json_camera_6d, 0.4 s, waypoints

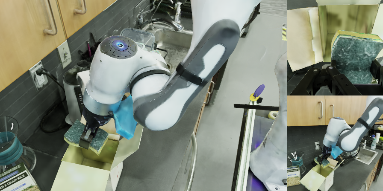R -157 121 692, -32 63 71, -23 67 -70, 58. Camera 801, 0 -72 -69
{"arm": {"position": [-0.157, 0.121, 0.692], "rotation": [0.919, 0.387, 0.070, -0.230, 0.675, -0.701], "gripper": 0.058}}

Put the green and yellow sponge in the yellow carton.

{"arm": {"position": [-0.160, 0.157, 0.729], "rotation": [0.945, 0.328, 0.002, -0.231, 0.670, -0.705], "gripper": 0.020}}
